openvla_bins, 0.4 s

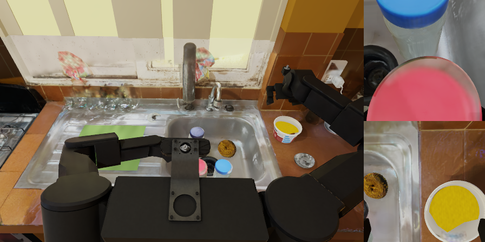R 399 -75 910, 2 41 91, 100 2 -3, 99. L 65 205 942, 68 58 45, -10 68 -72, 71. Camera 907, 1 -72 -69

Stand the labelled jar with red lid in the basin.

128 128 128 128 128 128 255 128 128 128 128 128 128 147
